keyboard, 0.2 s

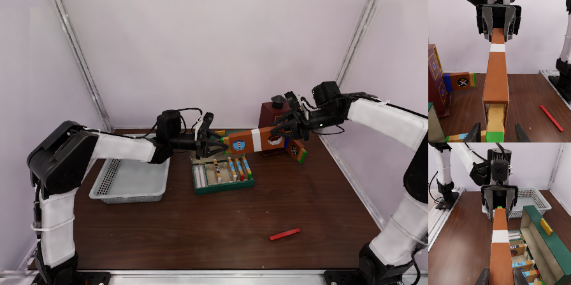R 186 369 516, -96 27 0, 0 0 100, 21. L 33 428 515, 100 6 -2, -1 -2 -100, 32. Camera 659, 0 63 77, 100 0 0

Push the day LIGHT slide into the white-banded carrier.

R> a1 r2 s1 x21 L> a2 r12 s1 l7 z14
